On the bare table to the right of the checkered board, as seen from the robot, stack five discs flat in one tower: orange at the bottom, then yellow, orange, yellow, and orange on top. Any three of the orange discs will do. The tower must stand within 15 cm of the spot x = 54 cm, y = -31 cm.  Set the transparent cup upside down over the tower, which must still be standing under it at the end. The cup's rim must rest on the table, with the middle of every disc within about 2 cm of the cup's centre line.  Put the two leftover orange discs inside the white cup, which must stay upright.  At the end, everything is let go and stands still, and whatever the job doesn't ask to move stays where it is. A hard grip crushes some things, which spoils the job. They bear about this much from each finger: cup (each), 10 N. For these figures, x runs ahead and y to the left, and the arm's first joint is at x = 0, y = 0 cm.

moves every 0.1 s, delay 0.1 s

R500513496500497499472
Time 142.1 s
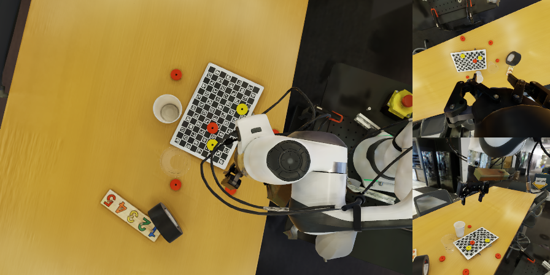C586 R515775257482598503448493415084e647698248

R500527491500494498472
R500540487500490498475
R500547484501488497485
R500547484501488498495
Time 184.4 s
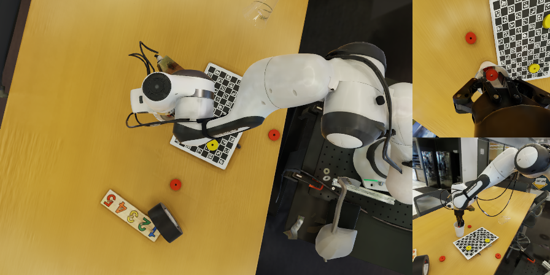C586 R467852297500600500577500437036e571729288

R496505500
R498503500
hold
hold
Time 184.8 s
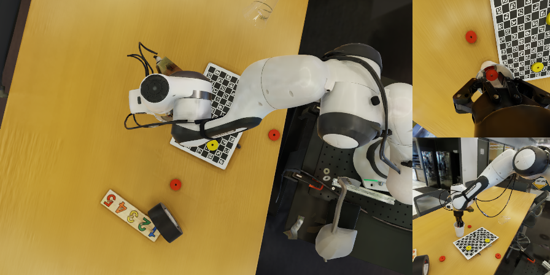C586 R466854297500600500576500435036e570730288

R501498501
R501498500
R502498500
R502498500
R502499500
R502499500
R502499499
R502499500
R502499500
R502499500
R502499500
R502499500
R502499500
R502499499
R502499499500500500514
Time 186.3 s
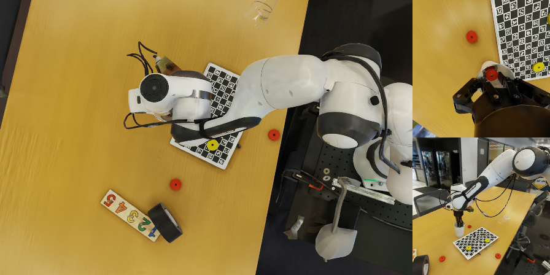C586 R465854297500600500576500435036e570730288

R502499500
R502499500
R502499499500500500494
R503501499500500499489
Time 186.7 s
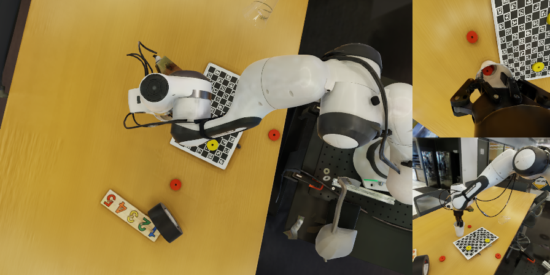C586 R465854297500600500576500435049e570730287

R502500499500500499491
hold
hold
hold
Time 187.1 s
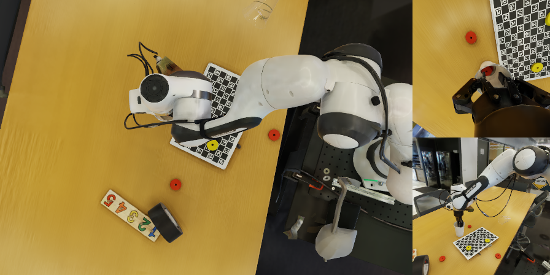C586 R466854297501600500576500435038e570729287

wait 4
R499487500
R499474500
R499455497500500501517
R499440494499500501517
R502448479498500501515
R504462466498500500505
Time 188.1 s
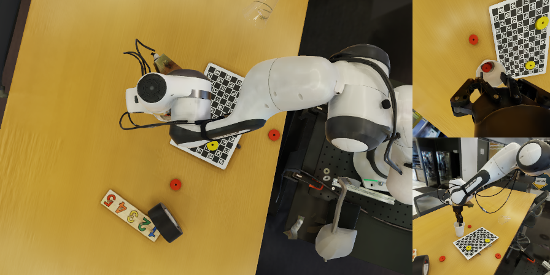C586 R466842297501600502576501436053e573725285

R506480460
R508500454
R508512453
R507518452
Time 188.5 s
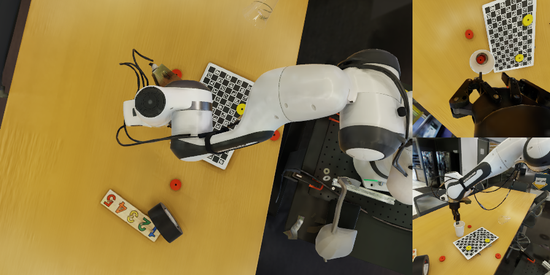C586 R467834286501600502577501436056e576720281

R504520453498501501500
R502519453498501503500
R500519454498501503500
R500520454499501503500
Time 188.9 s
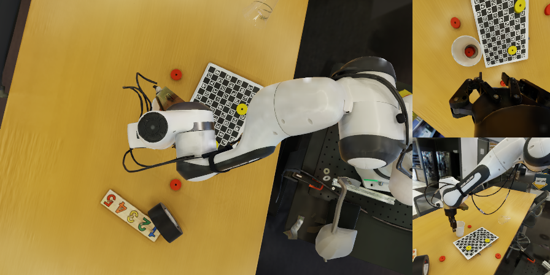C586 R470840272503600501577498436056e575720277

R499520454499501503500
R498521455499501503500
R497523455499501503500
R496525455499501503500
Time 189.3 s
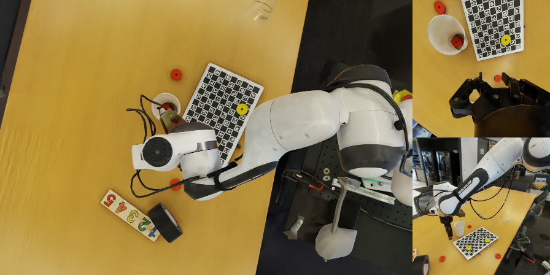C586 R472844258503600501577498436056e573720273

R495527456499501503500
R495532459499501503500
R494537462499501503500
R494538469
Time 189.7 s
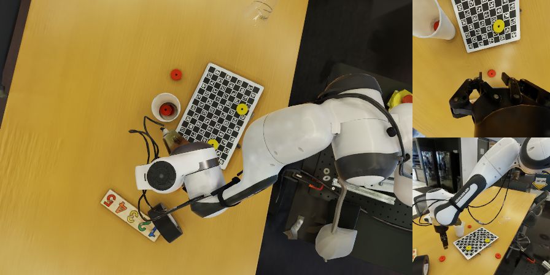C586 R473850245503600501577499436056e571722269

R492539479
R491537487
R490533493
R488529496
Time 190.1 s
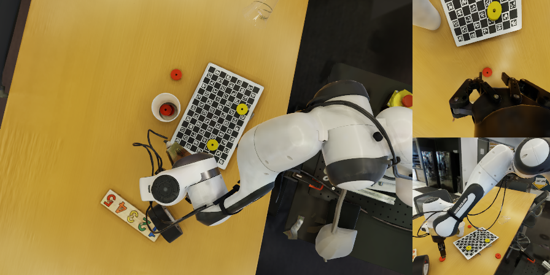C586 R475859238503600501577499436056e567726267

R487521497
R487518497
R486516497
R487516497
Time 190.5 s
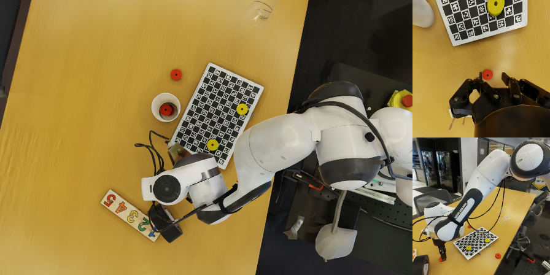C586 R475864238503600501577498436056e565729267

R487517497
R487518497
R487518497
R487516497
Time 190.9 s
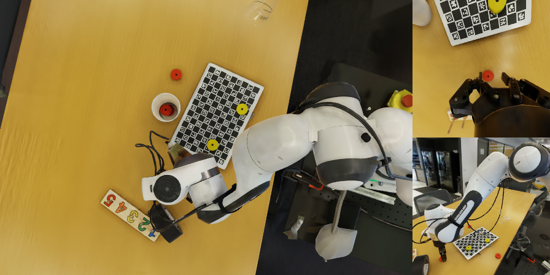C586 R475867238503600501577499436056e564731267

R488513497
R488510497
R488508497
R488507497
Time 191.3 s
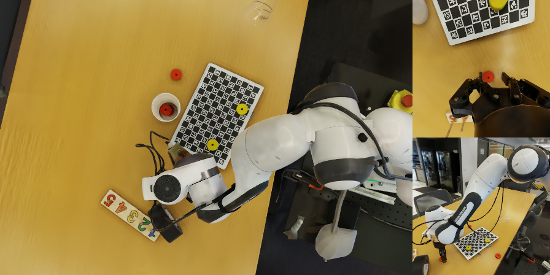C586 R475869238503600501577498436056e563732267

R488507497
R490508498
R493506498
R496504499
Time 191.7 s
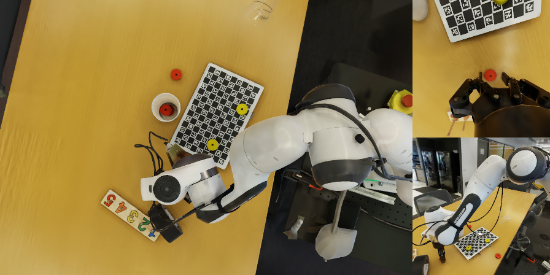C586 R472870238501600500577500436056e562733267

R498501500
hold
R501498501
R502498500
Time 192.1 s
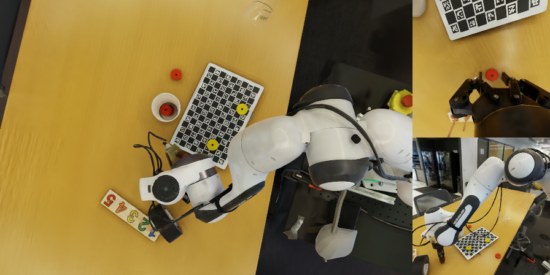C586 R471871237500600500576500435056e561734267

R502498500
R502498500
R502498500
R502498500
R502498500
R502498501
R502498501
R502498501
R502498501
R502499501
R502499501
R503500501
R503500500
R502500501
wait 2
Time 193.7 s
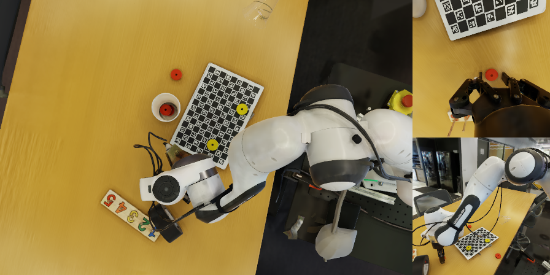C586 R471871237500600500577500436056e561734267

hold
R500500501500500499469
R500500501500500499469
R500500500500500499472
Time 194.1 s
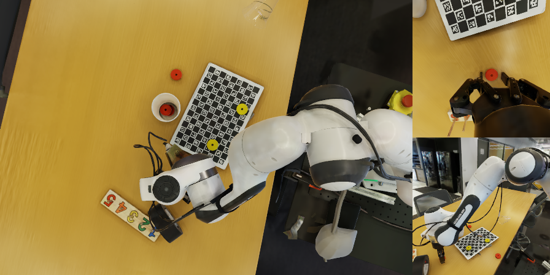C586 R471870237500600500577500436043e561734267

R500500500500500500482
R500500500500500500489
R500500500500500500489
R500500500500500500489
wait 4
R500485500
R500470501
R506454513
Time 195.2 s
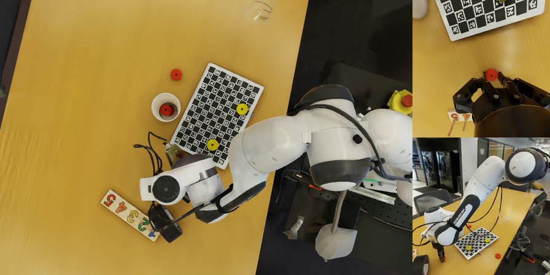C586 R471869238500600501577500436036e562733267

R512443524
R520455535
R525470542
R528485543498498499490
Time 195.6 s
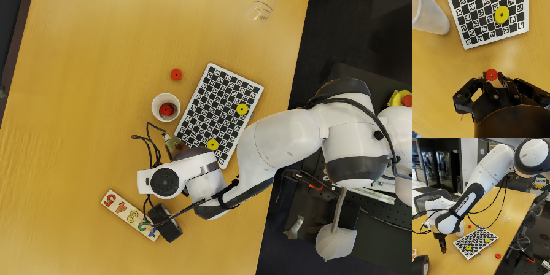C586 R472856246499600503576502435036e568725269

R524495529497498499490
R521498526496498500490
R518499526496498501490
R518498531496498502490
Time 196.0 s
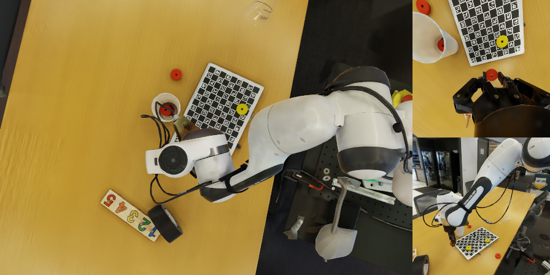C586 R479854259502600503576501435036e574720273

R513498525497498502490
R514497528497499502490
R514497529497498503490
R515497533497498503490
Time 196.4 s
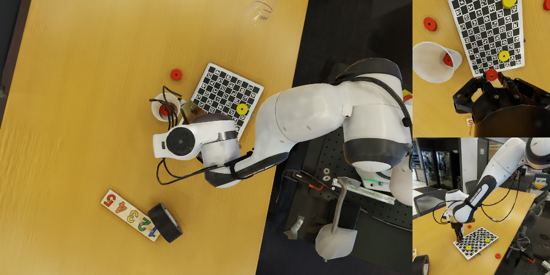C586 R485854271503600503576500434036e578717277

R512497527497498503490
R512497529497499503490
R512497531497499503490
R513497535497498503490
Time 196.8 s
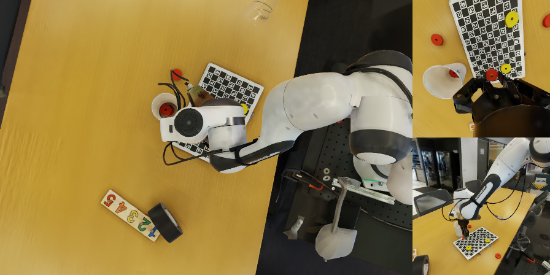C586 R490854281503600502575499434036e581715280

R510497529498498503490
R511497531498498503490
R511497532498498504490
R513497536498498504490
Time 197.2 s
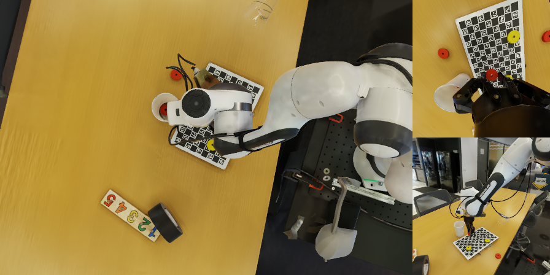C586 R494854291504600502576498435036e584714283

R510498530498499504490
R510498532498499503490
R510498533498498503490
R511497537498498504490
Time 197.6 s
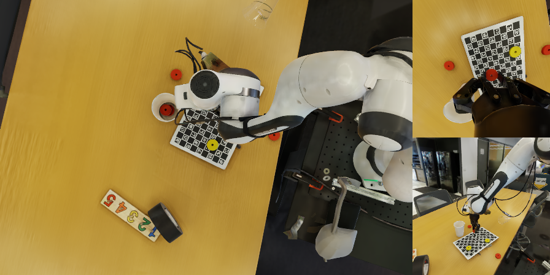C586 R499854303504600502576498435036e587713286

R508497530498498504490
R509498532499499504490
R510498534499499504490
R511498538499498503490
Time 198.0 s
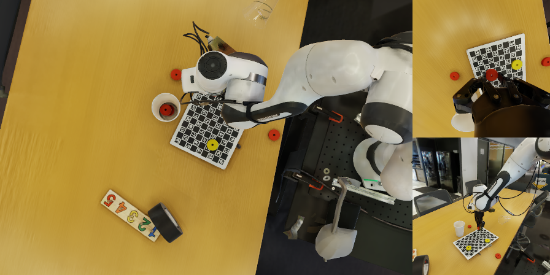C586 R504854313504600501576498435036e590713289

R508498531499498504490
R508498533499498504490
R508498535498498504490
R509498539498498504490
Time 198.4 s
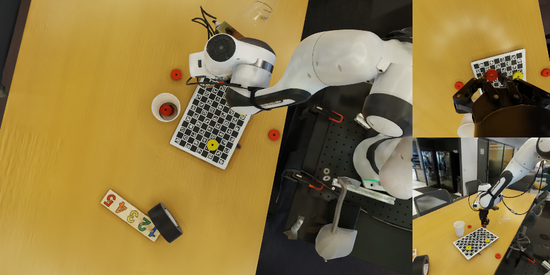C586 R509854324504600501576498435036e592713292

R506498533499499504490
R505498536499499503490
R504498537499499503490
R505498541499498503490
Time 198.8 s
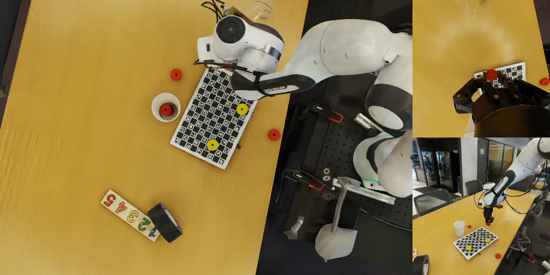C586 R514853334503600501576498434036e594713295

R503500534499498503490
R504506536498498503490
R505512536498498502490
R505516540498498502490
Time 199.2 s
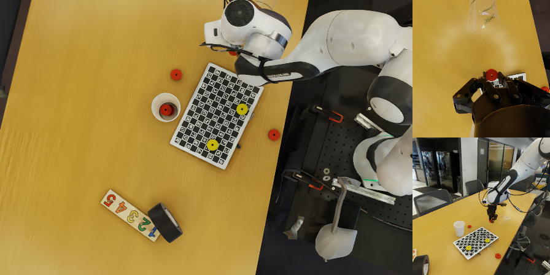C586 R519852345503600502576499435036e597713297

R500515531498499502490
R496522524498499502490
R493527516498498503490
R491530512498498503490
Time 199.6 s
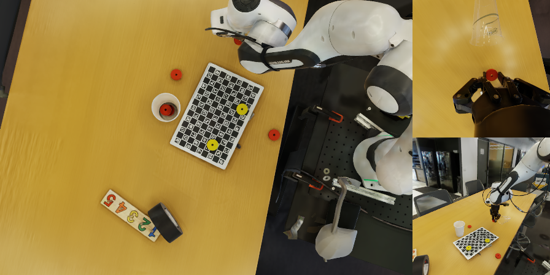C586 R523856353503600501575498434036e597716301

R490529512499498503490
R489523512500498503490
R488520511500498503490
R488517510501497503490
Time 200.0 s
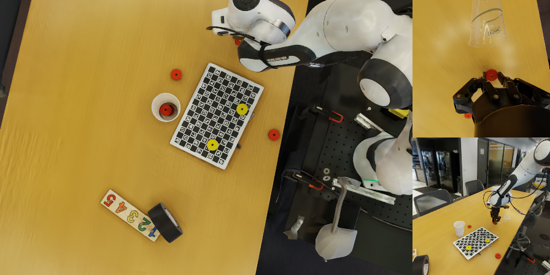C586 R524862354504600499575497434036e595719305

R488516508501497503490
R488517508501497503490
R489517507501497503490
R489517507501498503490
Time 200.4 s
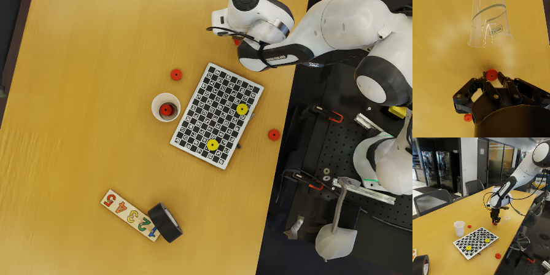C586 R523865355503600499575497434036e594721306

R489516507501498503490
R488513507501498503490
R488510507501498503490
R488508507502498503490
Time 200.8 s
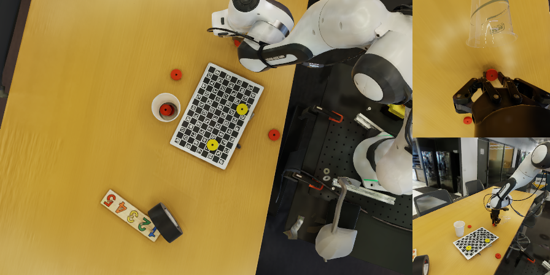C586 R524868355503600499575497434036e593723307

R488507507502498503490
R489507507502498503490
R489507506501498503490
R491507505501498502490
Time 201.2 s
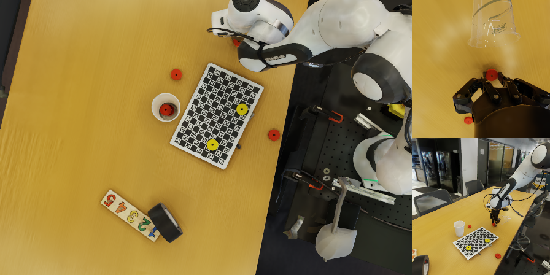C586 R523868356502600499575498434036e593723308

R493505504
R496503502
R498501501
hold
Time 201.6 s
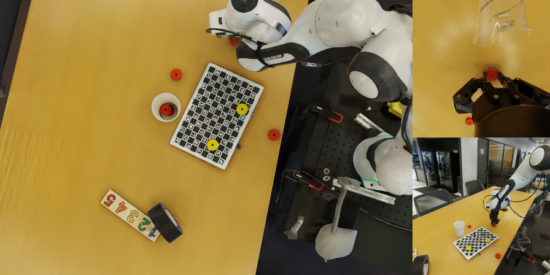C586 R521870357501600500576500435036e592725309

R501498500
R501498500
R502498499
R502498499
R502498499
R502498499
R502498499
R502498499
R502498499
R502498499
R502498499
R502498499
R502499499
R502499498
R502500498
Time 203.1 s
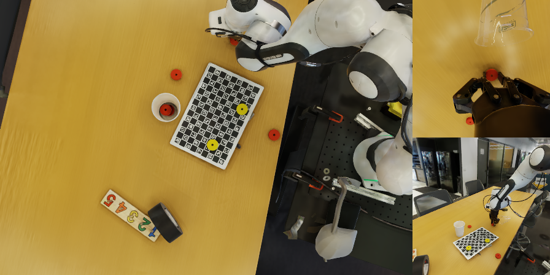C586 R520869357500600500577500436036e592725309

R502500499
hold
hold
hold
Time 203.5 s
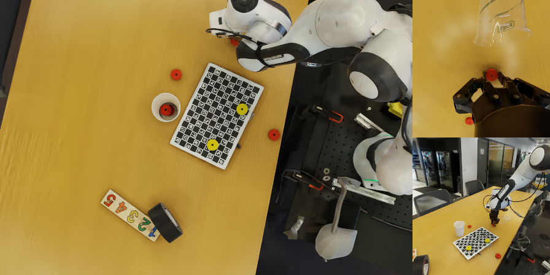C586 R521869357501600500577500436036e592725308

hold
R500500500500500500520
R500500500500500500520
R500500500500500500520
R500500500500500500511
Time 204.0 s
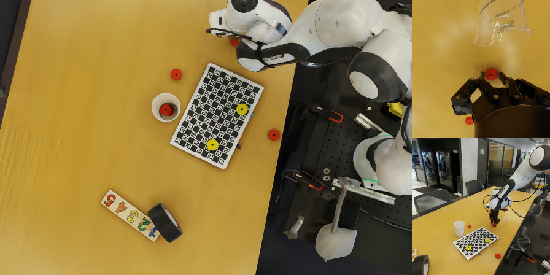C586 R521869357501600500577500436049e592725308

hold
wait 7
R500488496
R500476491
R502471477
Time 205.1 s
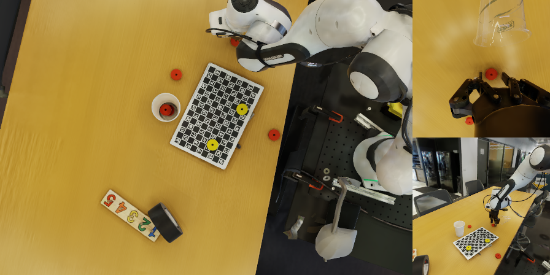C586 R521868357501600501577500436056e593723307

R503470464
R504475457
R505481451
R505485449
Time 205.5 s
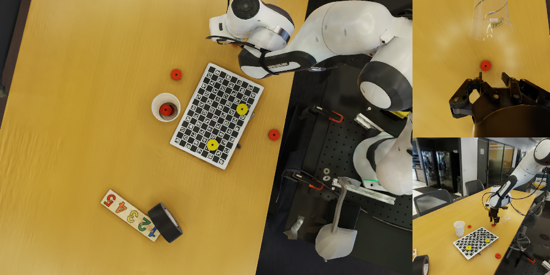C586 R521861348501600501578500437056e595717302

R504487448499503501500
R503489447499503501500
R501490446500503502500
R501491448500503502500
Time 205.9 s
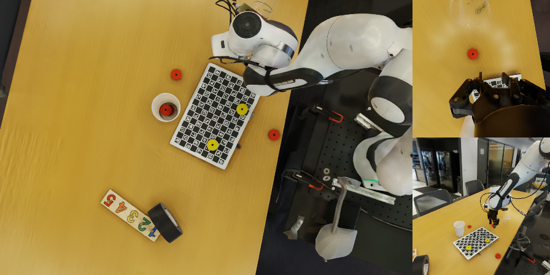C586 R523858335503600500578498437056e597712296

R500492447500503503500
R500493448500503503500
R500493449500503503500
R499495449500503503500
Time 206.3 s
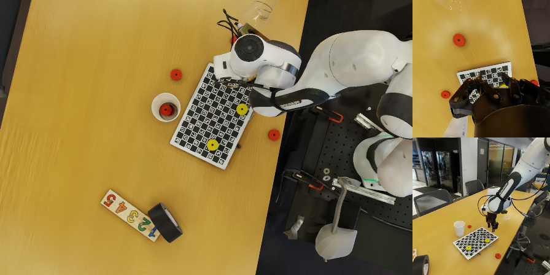C586 R525857320503600500578497437056e598708289

R499496450500503503500
R498497454500503503500
R497503461500503503500
R496507470500503503500
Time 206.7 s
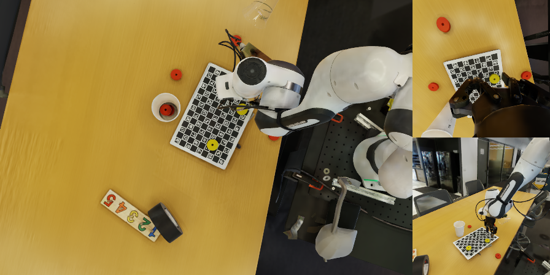C586 R526857306503600500578497437056e599706284

R495510477500502503500
R493510484501502503500
R492511491501502503500
R491512495501502503500
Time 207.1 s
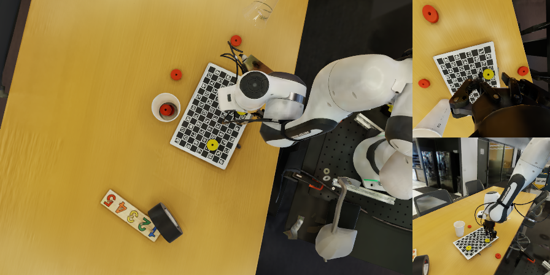C586 R528860299503600500578498437056e598706282

R490514498500502502500
R490515499
R489515499
R487515499500501503500
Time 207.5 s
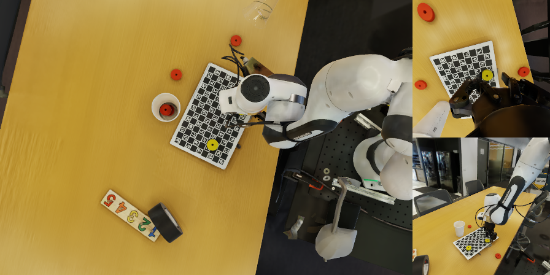C586 R529862299503600500577498437056e597706283

R486512499500501503500
R486509499500502503500
R486507499
R486505500
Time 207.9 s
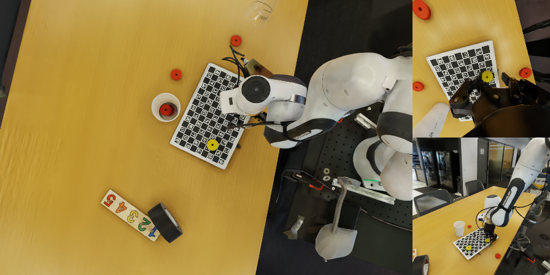C586 R529864298503600500577498437056e595708284

R486504500
R486504500
R488504500
R492504500
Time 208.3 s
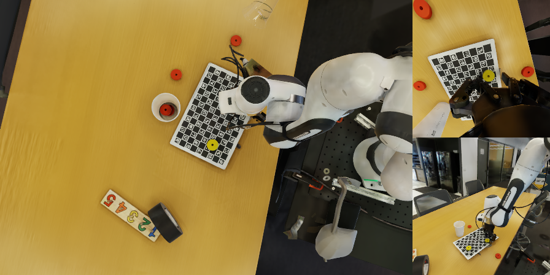C586 R527865298501600501576500436056e594708284

R495503500
R498501501
hold
hold
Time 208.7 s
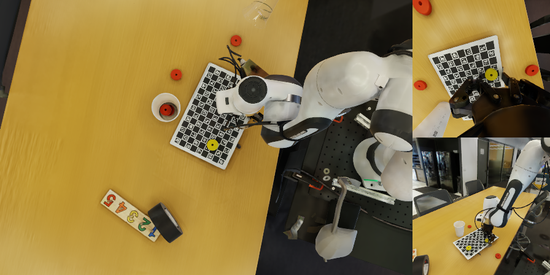C586 R525866298500600500576500435056e593709285

R502498500
R502498500
R502498500
R502498500
R502498500
R502498500
R502498500
R502498500
R502498500
R502499500
R502499500
R502499499
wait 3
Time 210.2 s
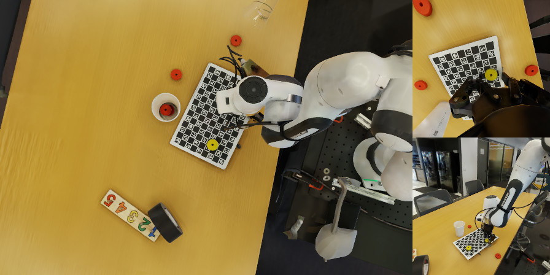C586 R525865298500600500576500435056e593709285

hold
hold
R499500500500499500469
R499500500500499500469
R499500500500499500471
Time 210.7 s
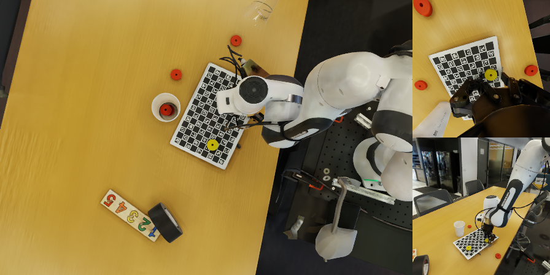C586 R526865298500600500576500435048e593709285

R499500500499500500481
R500501500499500500489
R500501500499500500489
R500501500499500500489
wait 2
